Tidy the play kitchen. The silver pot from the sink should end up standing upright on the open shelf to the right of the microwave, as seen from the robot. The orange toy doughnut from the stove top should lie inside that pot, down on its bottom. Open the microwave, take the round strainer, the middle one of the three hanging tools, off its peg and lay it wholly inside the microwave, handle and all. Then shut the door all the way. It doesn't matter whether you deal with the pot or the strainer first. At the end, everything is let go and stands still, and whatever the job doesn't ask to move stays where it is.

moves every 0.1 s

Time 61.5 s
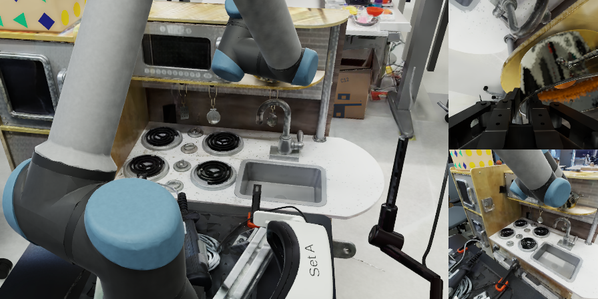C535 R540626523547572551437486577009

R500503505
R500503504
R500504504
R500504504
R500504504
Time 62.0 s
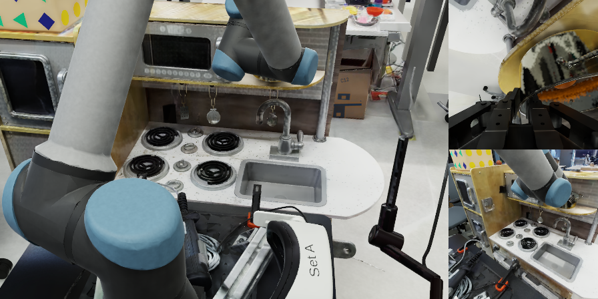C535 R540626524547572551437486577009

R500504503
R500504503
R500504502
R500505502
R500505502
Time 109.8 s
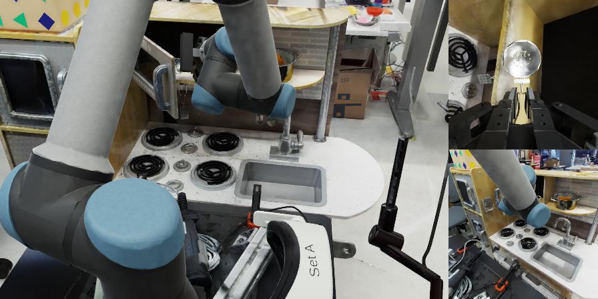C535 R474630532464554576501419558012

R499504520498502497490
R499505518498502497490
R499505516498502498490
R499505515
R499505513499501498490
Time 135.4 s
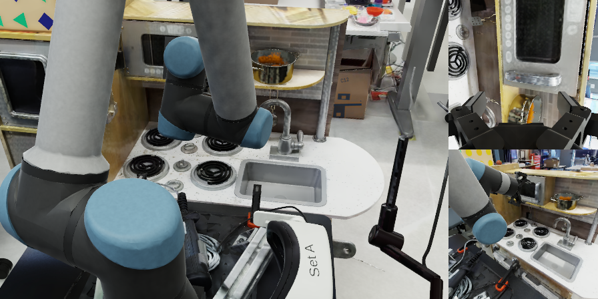C535 R489614501515543589508410542085

R499496497
R499496498
R499497498
R499497498
R499497499
R499498499
hold
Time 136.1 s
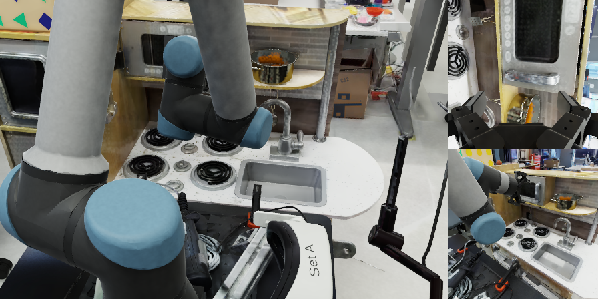C535 R489613500515543589507410542085

hold
hold
hold
hold
hold
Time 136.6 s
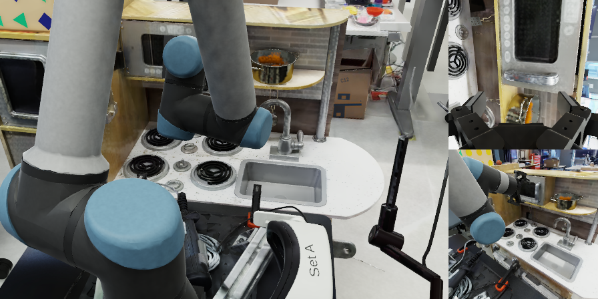C535 R489613500515543589507410542085

hold
hold
hold
hold
hold
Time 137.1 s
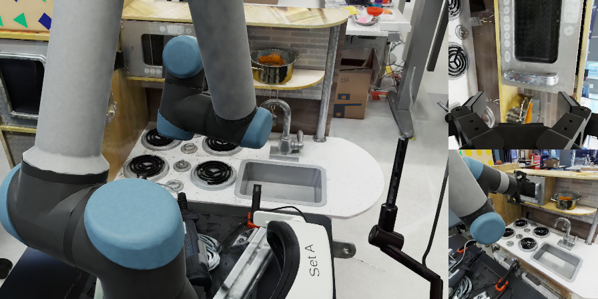C535 R489613500515543589507410542085

hold
hold
hold
hold
hold
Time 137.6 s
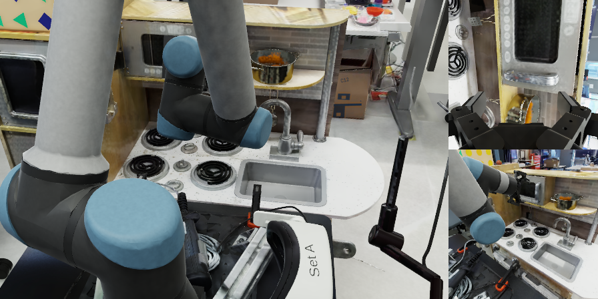C535 R489613500515543589507410542085

done
